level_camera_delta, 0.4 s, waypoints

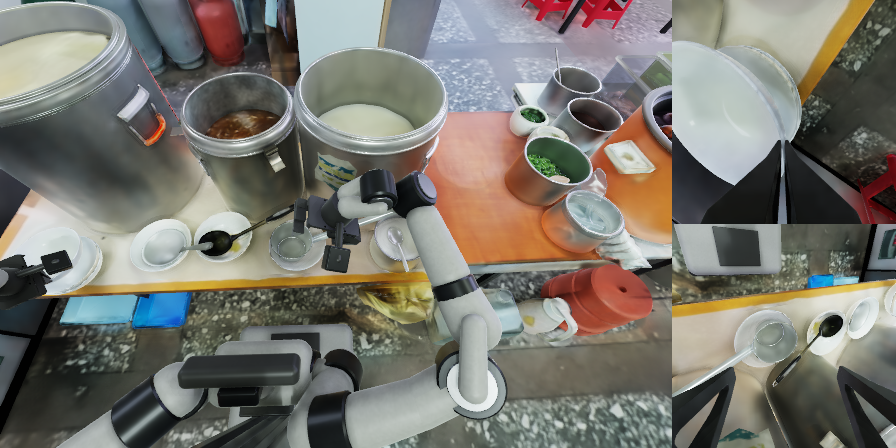R -31 516 264, -44 90 -2, -90 -44 -2, 89. L -691 665 208, -18 93 31, 47 36 -80, 2. Base. Camera 807, 2 87 49, 100 -2 0

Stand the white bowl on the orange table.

R500500500 L626428500504554500498 B500500500
